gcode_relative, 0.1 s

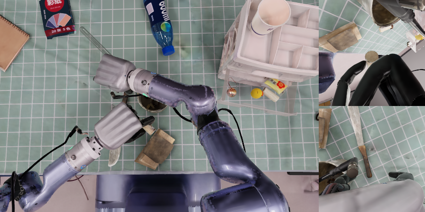R 480 116 115, -20 12 -97, 38 92 3, 67, tips -1 86 131, -11 140 147, -13 78 80, -33 85 79, -50 86 72. L 360 22 153, -14 -70 -70, 64 -61 48, 21, tips 13 95 115, 35 116 141, 29 86 80, 43 86 70, 61 88 61. Camera 347 -27 801, 11 2 -99, 3 -100 -2

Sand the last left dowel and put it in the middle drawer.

T1 G91 G1 X3.6 Y-14.1 Z13.5 A3.0 B3.6 C-2.9 S74.6
T2 G91 G1 X2.1 Y-2.6 Z1.6 A-0.1 B-0.2 C-0.1 S0.0
